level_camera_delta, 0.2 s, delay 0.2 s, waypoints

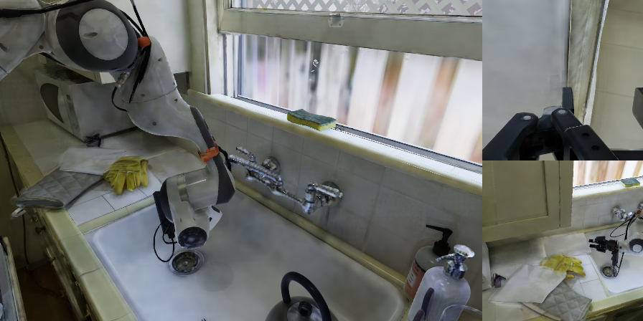R -167 542 848, -17 18 97, -13 -98 16, 50. Camera 554, 0 47 88, 100 -1 0

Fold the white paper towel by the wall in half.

R490505510496499497460
